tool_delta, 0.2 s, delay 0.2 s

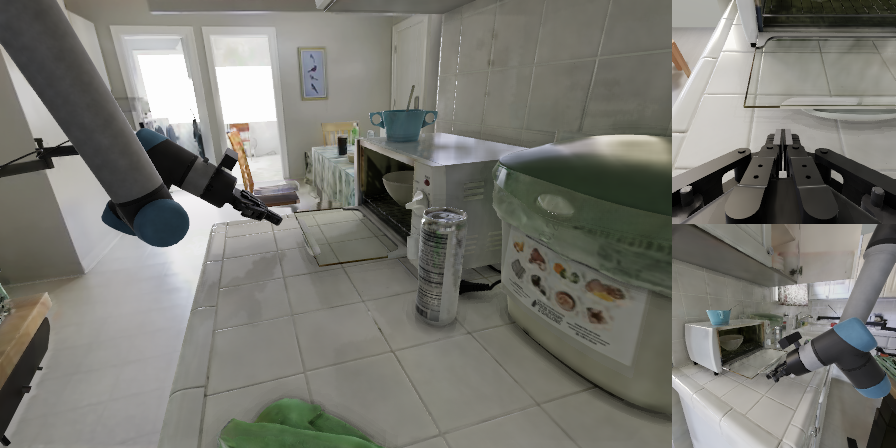R -152 254 683, 76 61 20, 26 0 -97, 2. Camera 305, -1 37 93, 100 4 0

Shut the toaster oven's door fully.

R501500518500500500499
